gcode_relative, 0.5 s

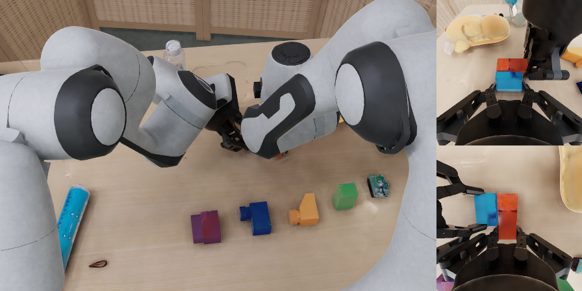R 490 -174 23, 1 1 -100, -2 -100 -1, 34. L 541 -117 24, -2 -65 -76, -100 3 0, 54. Camera -152 37 1078, 53 -7 -84, -13 -99 0

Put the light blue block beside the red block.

T1 G91 G1 X-2.4 Y1.6 Z39.6 A0.0 B0.0 C0.0 S0.4
T2 G91 G1 X-0.4 Y10.1 Z23.8 A0.0 B0.0 C0.0 S14.3
